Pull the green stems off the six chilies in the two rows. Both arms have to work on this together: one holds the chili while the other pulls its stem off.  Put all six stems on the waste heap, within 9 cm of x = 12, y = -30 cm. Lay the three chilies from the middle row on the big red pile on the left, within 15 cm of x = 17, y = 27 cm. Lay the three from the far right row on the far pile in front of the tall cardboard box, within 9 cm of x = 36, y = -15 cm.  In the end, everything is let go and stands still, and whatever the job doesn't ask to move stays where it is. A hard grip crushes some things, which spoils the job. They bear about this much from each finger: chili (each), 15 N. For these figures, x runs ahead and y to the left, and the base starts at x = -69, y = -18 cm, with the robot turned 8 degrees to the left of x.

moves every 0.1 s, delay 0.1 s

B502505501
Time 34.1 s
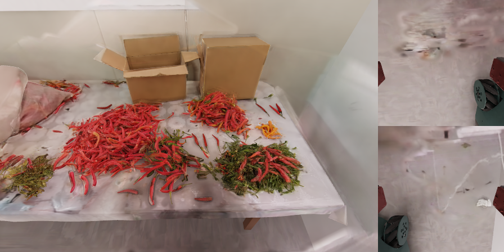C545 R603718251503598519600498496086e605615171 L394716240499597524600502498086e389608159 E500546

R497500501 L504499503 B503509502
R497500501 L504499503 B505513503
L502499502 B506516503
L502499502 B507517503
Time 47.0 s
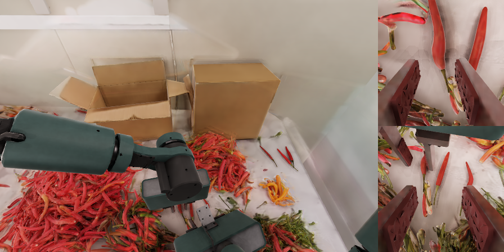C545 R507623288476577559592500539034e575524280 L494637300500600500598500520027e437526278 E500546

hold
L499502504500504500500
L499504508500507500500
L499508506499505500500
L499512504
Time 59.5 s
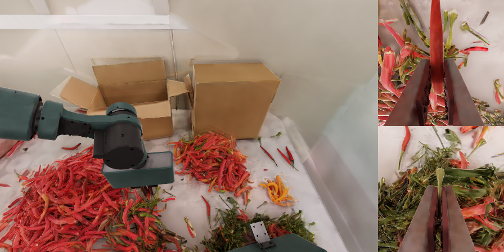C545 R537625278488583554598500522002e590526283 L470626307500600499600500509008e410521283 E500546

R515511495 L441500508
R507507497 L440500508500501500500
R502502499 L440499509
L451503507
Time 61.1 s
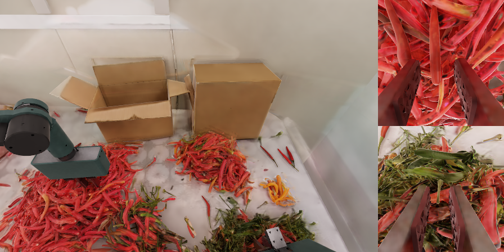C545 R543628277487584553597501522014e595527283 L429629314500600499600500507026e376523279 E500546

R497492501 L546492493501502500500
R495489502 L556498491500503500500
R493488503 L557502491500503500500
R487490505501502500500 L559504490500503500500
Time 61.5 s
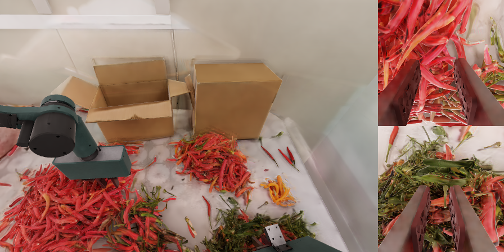C545 R542624277487584553598501522014e594525283 L448626311500600500600500505026e390521282 E500546

R483492507502505500500 L559504490500503500500
R480495508503506500500 L559503490500503501500
R479498508503506500500 L558503490500503501500
R479500508503506500500 L559504489500503500500e549516499
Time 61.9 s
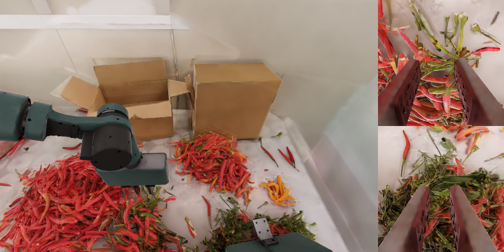C545 R534621280491582556599500515014e587523282 L473627307500600501600500502026e411523283 E500546

R480500508503506501500 L559504489500503500500e549519496
R483500507503505501500 L557504490500503500500
R484500506502504500500 L558504489499503500500
R488500504502503500500 L556507489499503500500
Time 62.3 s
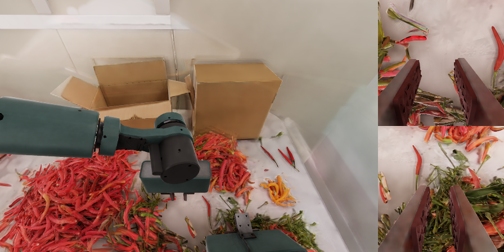C545 R527621284495579561600500507014e578525281 L497628303500600501600500499026e432531280 E500546

R491500503502503500500 L554511489
R494500502 L535515491
R496500501 L518518494
L506511498
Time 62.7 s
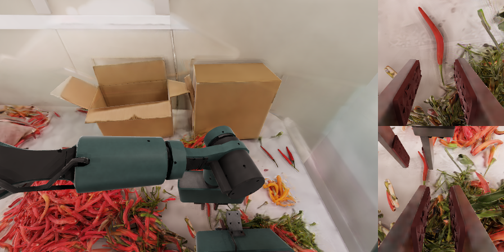C545 R523621285498578562600500504014e574526280 L516633299501600500600499497026e450540273 E500546

L501503498
hold
hold
hold
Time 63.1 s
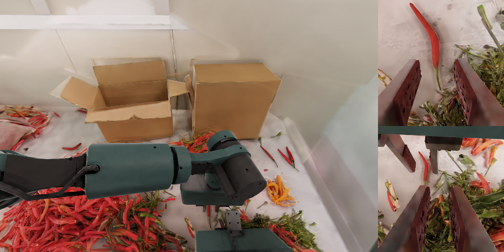C545 R523621285498578562600500504014e573526280 L516634298501600499600499497026e451542272 E500546

R500500500500500500519 L500502503501496500500
R500499500500500500519 L499503506501491500500
R500499500500500500507 L498506510500482500500
L497508513500474500500
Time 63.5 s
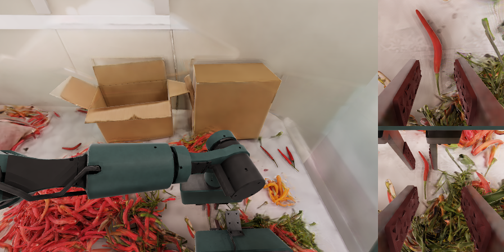C545 R523621285498578562600500504033e573526280 L516635301501600501600499508026e451543272 E500546

L498510508500482500500
L499510504500491500500
L500512502499496500500
L500514500
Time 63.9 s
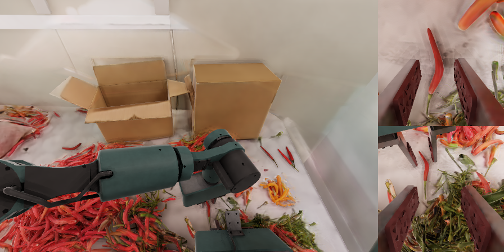C545 R523621285498578562600500504033e573526280 L515639304500600501595499531026e453546271 E500546

L500508499
hold
hold
hold
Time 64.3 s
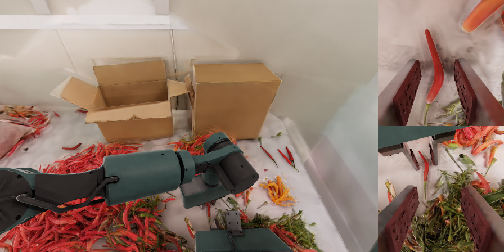C545 R523621285498578562600500504033e573526280 L515642304500600500595500532026e454549271 E500546

L501500500500500500482
L501500500500500500482
L500500499500500500493
hold
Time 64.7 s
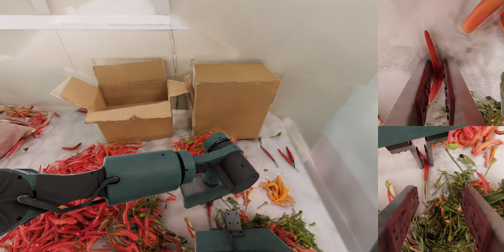C545 R523621285498578562600500504033e573526280 L515642304500600500595500532009e454549270 E500546

R498502501
R496504503500498500500
R493507505500495500500 L500494500
R491509507500493501500 L500488500
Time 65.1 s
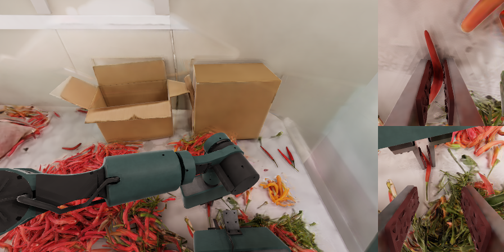C545 R521622286496578562600500506033e573527280 L515642304500600500595500531008e454548270 E500546

R493508506500494501500 L503477502
R495506504500497500500 L506469505
R496511508 L507476506
R497517514 L507485504
